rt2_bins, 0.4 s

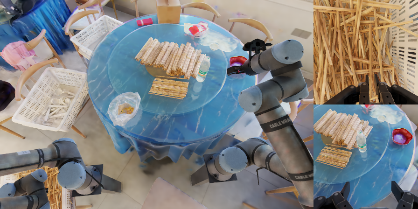R 370 -450 417, 47 2 -88, -2 -100 -3, 88. L -34 729 -160, 0 0 -100, 14 -99 0, 16. Camera -139 -17 1063, 50 -3 -87, -9 -100 -2

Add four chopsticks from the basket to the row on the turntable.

0 128 128 128 128 128 128 0 127 128 123 128 128 128 208
